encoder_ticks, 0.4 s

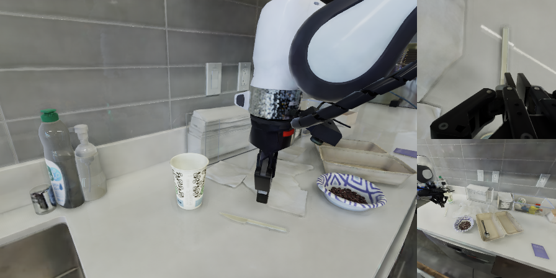R joints 11 0 8 -141 0 141 -11, 450 158 78, -1 0 -100, -50 86 0, 12. Camera 230 488 345, 72 -59 -36, -63 -78 2
2171,2049,2143,448,2049,3653,1920,12

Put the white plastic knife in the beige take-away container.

2175,2137,2140,464,2015,3726,1942,24
